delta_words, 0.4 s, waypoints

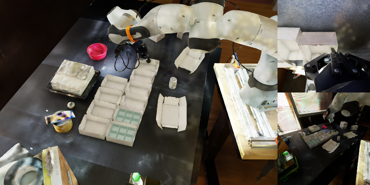R 55 878 997, 54 83 -14, 26 -1 96, 2. Camera 916, 0 76 65, 100 0 0

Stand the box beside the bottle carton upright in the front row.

R down 2 near 1 tipnear 1 cw 1 tipright 1 close 2
